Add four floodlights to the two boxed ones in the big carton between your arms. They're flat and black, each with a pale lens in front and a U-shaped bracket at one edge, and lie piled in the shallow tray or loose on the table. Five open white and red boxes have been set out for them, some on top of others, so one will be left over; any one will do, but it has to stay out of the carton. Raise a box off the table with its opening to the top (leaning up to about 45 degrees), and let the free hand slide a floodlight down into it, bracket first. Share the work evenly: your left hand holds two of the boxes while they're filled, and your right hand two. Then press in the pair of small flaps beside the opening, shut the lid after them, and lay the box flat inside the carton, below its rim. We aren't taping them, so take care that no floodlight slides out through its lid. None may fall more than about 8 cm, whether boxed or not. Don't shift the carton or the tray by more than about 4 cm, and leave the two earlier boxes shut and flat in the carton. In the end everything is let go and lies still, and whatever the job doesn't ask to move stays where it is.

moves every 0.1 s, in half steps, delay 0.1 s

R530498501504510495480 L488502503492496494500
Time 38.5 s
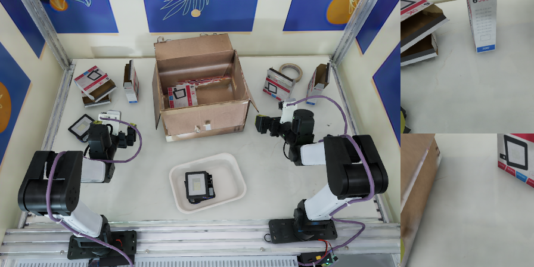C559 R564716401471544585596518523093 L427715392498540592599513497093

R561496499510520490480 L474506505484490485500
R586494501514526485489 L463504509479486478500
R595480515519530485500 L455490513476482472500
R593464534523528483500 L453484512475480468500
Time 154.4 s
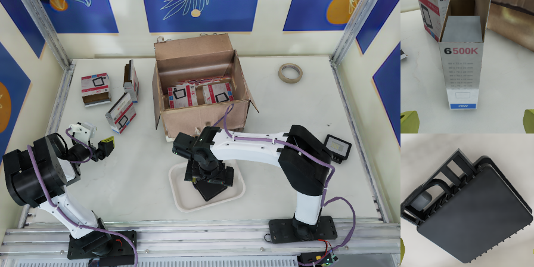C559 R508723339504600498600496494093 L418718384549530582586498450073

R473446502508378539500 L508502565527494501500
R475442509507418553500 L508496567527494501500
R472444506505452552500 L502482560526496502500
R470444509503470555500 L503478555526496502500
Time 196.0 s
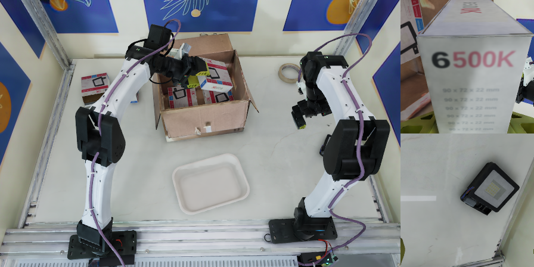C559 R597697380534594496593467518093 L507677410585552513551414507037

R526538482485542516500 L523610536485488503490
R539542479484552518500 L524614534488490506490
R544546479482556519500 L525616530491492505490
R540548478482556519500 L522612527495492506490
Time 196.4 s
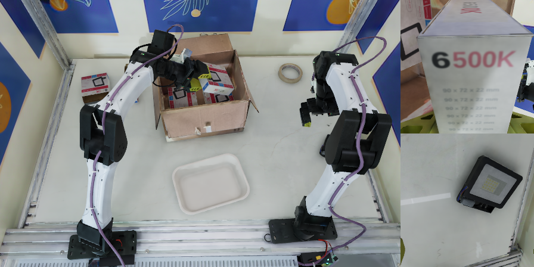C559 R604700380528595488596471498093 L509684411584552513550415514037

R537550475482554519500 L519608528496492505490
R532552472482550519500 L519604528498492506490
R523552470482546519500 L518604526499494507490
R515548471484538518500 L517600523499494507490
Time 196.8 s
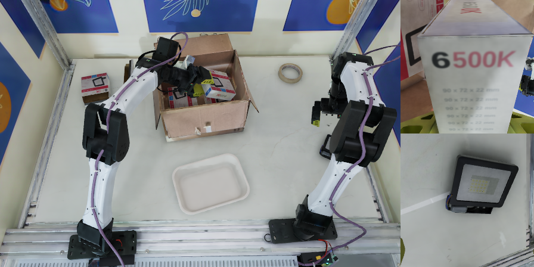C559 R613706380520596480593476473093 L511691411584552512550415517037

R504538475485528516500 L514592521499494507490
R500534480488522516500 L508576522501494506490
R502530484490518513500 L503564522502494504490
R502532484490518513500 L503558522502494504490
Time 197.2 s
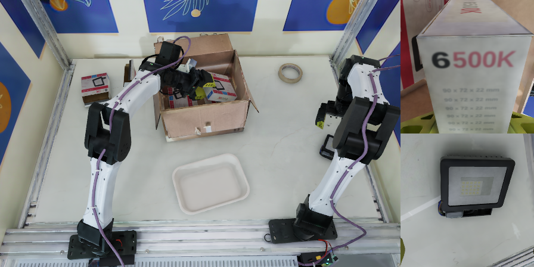C559 R616709378514596476589477461093 L512694412584553512550415517037

R505532486491516511500 L501556521501496506490
R503534490491516511500 L498550522502496504490
R505534491493514509500 L498548522502496504490
R503532492493514509500 L498544522
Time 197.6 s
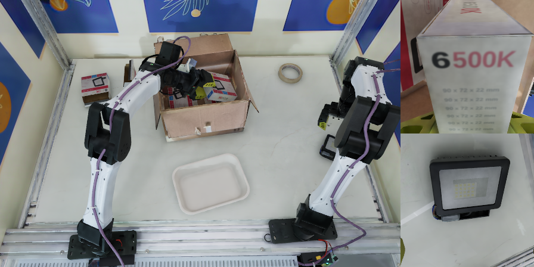C559 R619711377513596475587477456093 L512694412584552513550415516037

R501528493493510509500 L500544520
R496526492493508509500 L500544520
R493524492493506509500 L502544520
R492522491493506509500 L502546520
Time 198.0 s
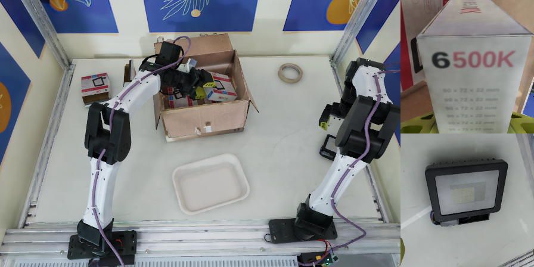C559 R620712378512596475585477453093 L512694412584552513550415516037

R492522491491506511500 L502546520
R493522489491504511500 L501542518
R493518489493504509500 L501534516
R493510489494502508500 L499518512
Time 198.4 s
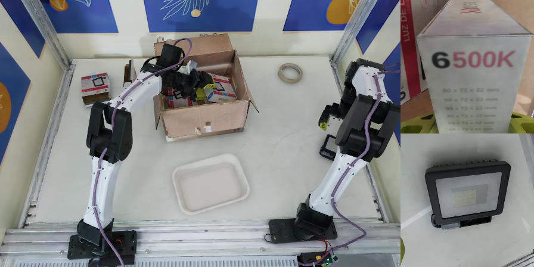C559 R620714378509596474585478452093 L512699413584553513551416518037

R492502491496502505500 L498506506
R495502491
R495502491
R497500490 L500504497
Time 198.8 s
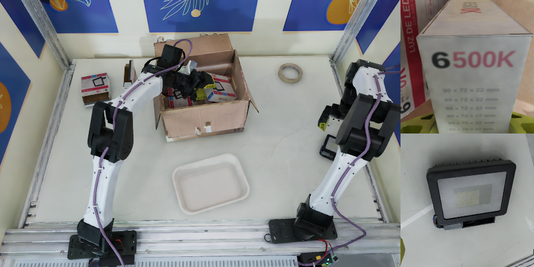C559 R619715378508596474585480451093 L512699415583553515551416516037

R499500492 L498506496
R498502493 L498504496
R498502496 L498504496
hold
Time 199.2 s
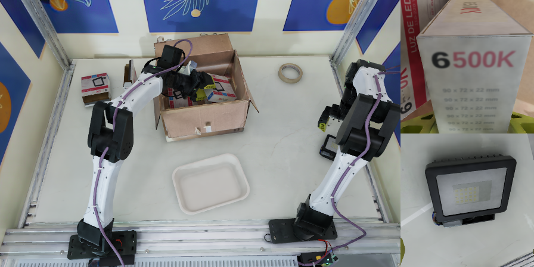C559 R619714377507596473585480451093 L512700415583553514551416516037

hold
hold
L501500498500500500520
L500500500500500500520
L482506504498498506537
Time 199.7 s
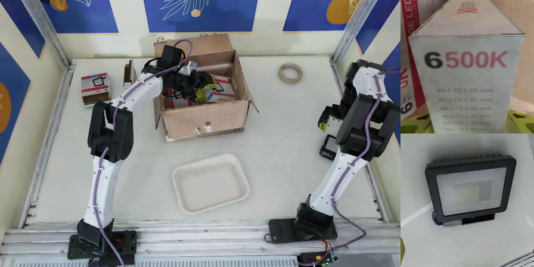C559 R619714377507596472585480451093 L512700415583553515551416516049

L464510507495496509524
L456510504493498512526
L448508505491496515515
L447500507491496515507
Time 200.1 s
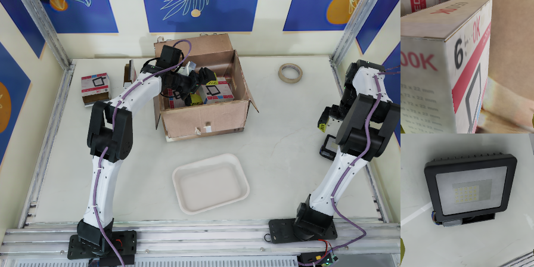C559 R619715376507596472585479451093 L510701414582555514553417515089

L449498506491496515500
L461502505490496513500
L469512504489496511500
L474510498486496512500
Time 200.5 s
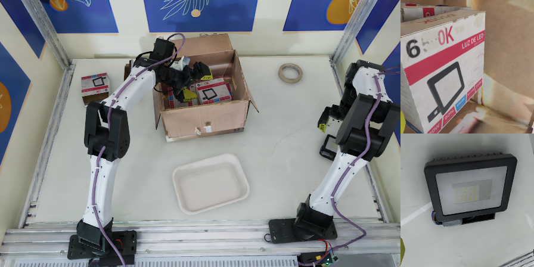C559 R619715376507596472585479451093 L505696416580558515556418514093

L478502496484496511500
L469474494492492514500
L459452494499490517500
L451436492504488521500
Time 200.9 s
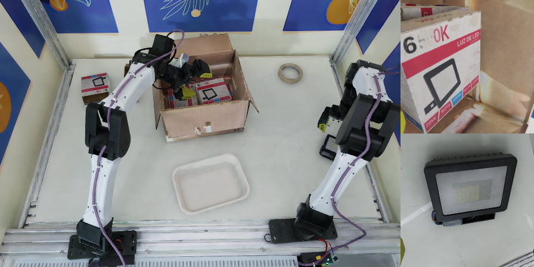C559 R619715376507596472585479451093 L504694416579560514558420515093

L453430492506488518500
L446416494521486522500
L441408495533484526500
L428402495542480530500
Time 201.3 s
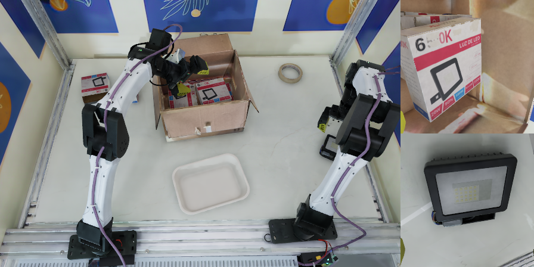C559 R619715376507596472585479451093 L500689416573565520564424513093

L419408493545478533500
R496522502497492500500 L413422498547476534473
R490546503496486502500 L406434503549474535473
R488558506497486500500 L398444507550472536486
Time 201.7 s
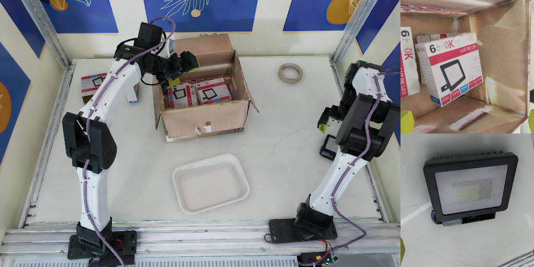C559 R618716375506595470585479452093 L491677413562569538574433503073

R492558517501484498500 L393448508551470535500
R509544517506490495500 L387450511554470535500
R526534512509496495500 L385448514557470534500
R532528507508498493500 L383454520558472533500
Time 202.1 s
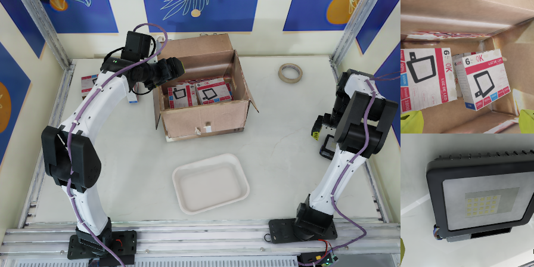C559 R616725374506594467587479456093 L478676411546569556584446498066

R531524506505496494500 L382460522557472531500
R528518506505496494500 L404460522547476524500
R526514505503494492500 L409466523546478523500
R529510502503494492500 L408472524546480523500
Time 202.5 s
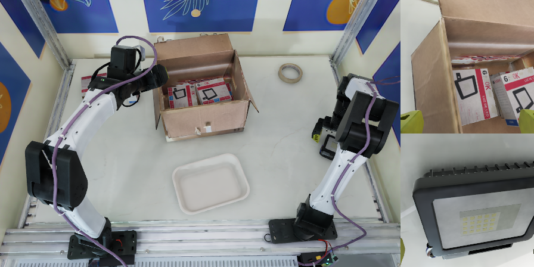C559 R618728374505594468587480455093 L464677411531562572591459496066

R530508501502494494500 L404480519543480523500
R534504499502494494500 L404488522543480523500
R534502499502494494500 L410490524543482523500
R532500497503494492500 L413494524543482523500
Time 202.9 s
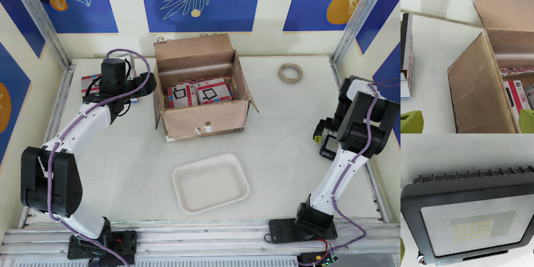C559 R619729373505595468587480455093 L452683412521555581595469496066

R527502501505494496500 L423502524540484523500
R523502503509494502500 L436510524538486522500
R519502508512496504500 L446522527534486521500
R515500509512496504500 L458512525526488515500
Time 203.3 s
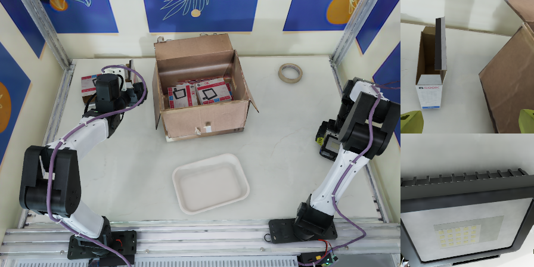C559 R621730372504595468587481455093 L443691413513546588598480496066

R519504512512496504500 L460528522525486517500
R523506513514496505500 L461536515528486519500
R521506512514496505500 L465530513523486516500
R523508513512496504500 L463532509522486514500
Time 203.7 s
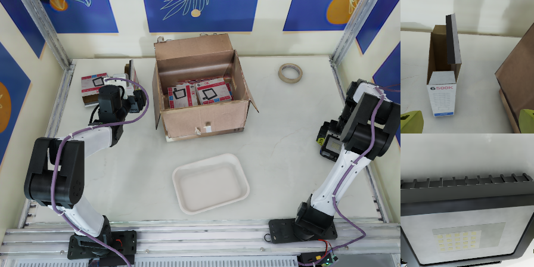C559 R622731372499596471588487454093 L440700414508540591599489496066

R522508514510496503500 L463514509526484512500
R522508514512496501500 L462512506527484511500
R522506514512496501500 L464512505521484509500
R518504516512498501500 L465506506519484508500
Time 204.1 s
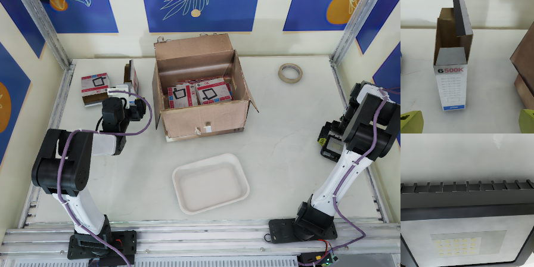C559 R622732372495596473588491454093 L438708413504535594600496497066

R515504517513498503500 L465498506519482505500
R511504519513500503500 L466500504518482503500
R511506519512500504500 L468504503513484503500
R509504517512500504500 L469504501512484501500
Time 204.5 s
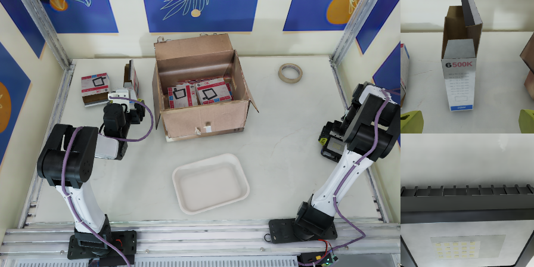C559 R623732372493597476588494453093 L436710413501529596600499500066

R506504518511498506500 L470504499512484501500
R505504519512498504500 L470508499512484501500
R504502518512498504500 L473506499509486502500
R506502518510498503500 L476500499507488501500
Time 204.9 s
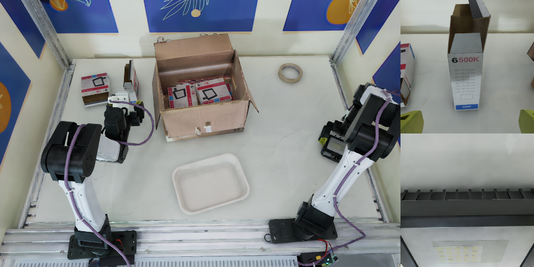C559 R622733373491597477588497452093 L435712413498526597600500502066

R508502516509498502500 L477494500506488499500
R508500516509496502500 L479494501506490499500
R508500516510496500500 L479498501504490498500
R508500516510496500500 L479500501503490500500
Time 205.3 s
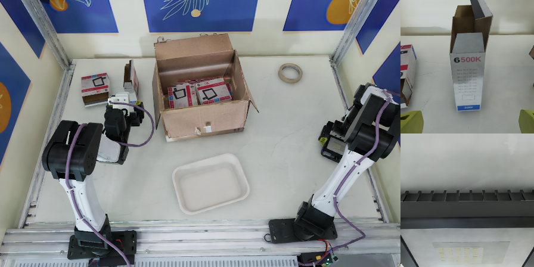C559 R622733373490597478587498452093 L435712413497524597600500503066

R509500515508498499500 L480502500501490498500
R506500512506498499500 L486504499500492497500
R504498508 L491504498
R504498505 L496502499
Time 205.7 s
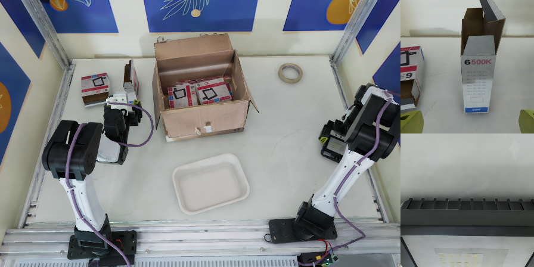C559 R623733374490597480588500452093 L433712413493523597600501507066

R504498505
R504498505
R502498504
R502498504
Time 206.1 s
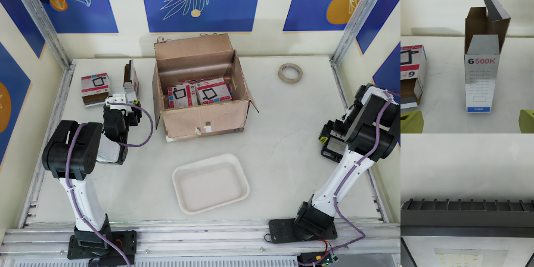C559 R623733374490598481588500453093 L432712413493523597600500508066

R503498502
hold
hold
hold
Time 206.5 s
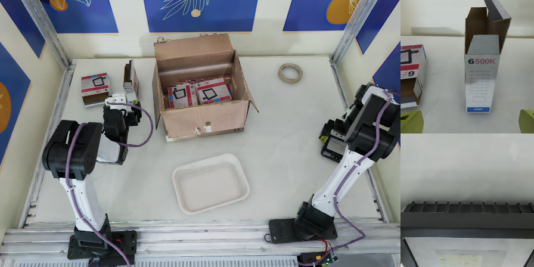C559 R623733375490598482588500453093 L432712413493523597600499508066

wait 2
R502494504 L515506527509502502492
R504488511 L528512552520504503492
R505484514 L536510568526504502500
R501488511 L530500576530502503500
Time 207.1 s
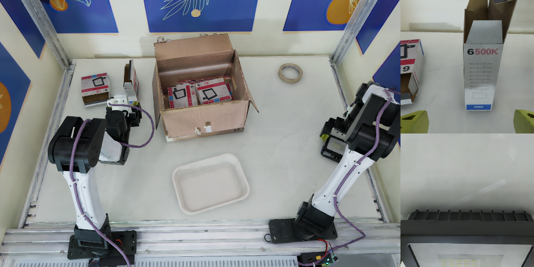C559 R625732377491598484588500453093 L432718416492523597600499508059

R495494506492500504500 L528482572533502503500
R492498501491500505500 L522476560530502503500
R491498498492500504500 L510480549525500504500
R490496497492502504500 L502478542521500506500
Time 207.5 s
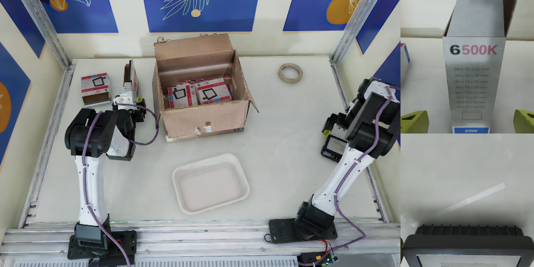C559 R627732381491598484588500453093 L434722425493514599600498508059

R491496498495502504500 L497476540519498505500
R490496497495502504500 L496480535516500505500
R489500491495502504500 L498486529514500505500
R489502489493500502500 L496492525511500506500
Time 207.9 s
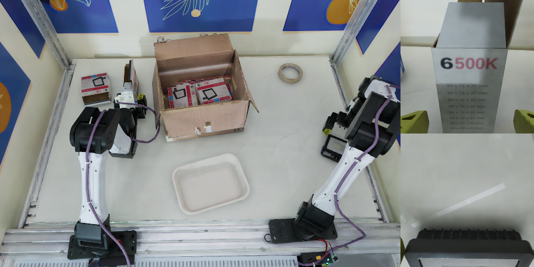C559 R628731382491598484588500453093 L434722430493508599600498508059

R490504487493500502500 L497496523508500506500
R490506487493500502500 L498496522508500506500
R489508484493500502500 L500496523506500505500
R489508484493500502500 L500496520506500505500
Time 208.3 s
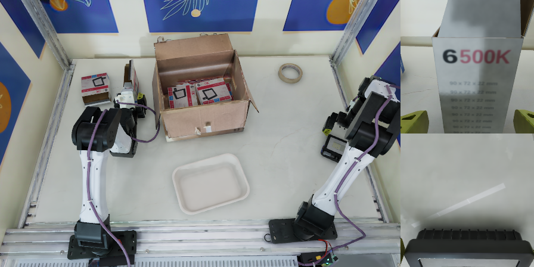C559 R628732382491598484588500453093 L433724432492507599600498508059

R489508484493500502500 L499492517506500505500
R489508484493500502500 L499490514506500505500
R488508486495500504500 L500488513506500505500
R488508486495500504500 L500486513506500505500
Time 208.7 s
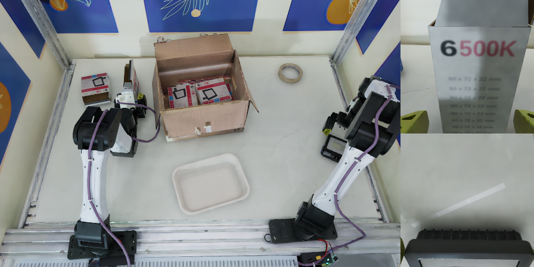C559 R627732382491598484588500453093 L433725432492507599600498508059

R488508486495500504500 L500486513506500505500
R492504491 L500486513506500505500
R496502495 L501488511506500505500
L501494506
